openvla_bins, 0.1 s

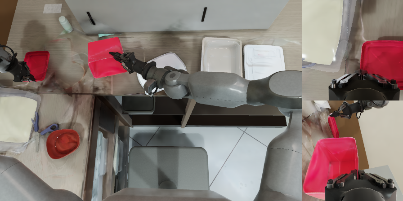R -163 -191 853, -84 -44 32, -4 -53 -84, 5. L -538 -91 970, 7 29 96, -5 -96 29, 3. Camera 918, -7 -30 -95

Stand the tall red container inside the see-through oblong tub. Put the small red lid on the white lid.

138 128 125 122 124 138 0 140 128 127 128 130 133 0
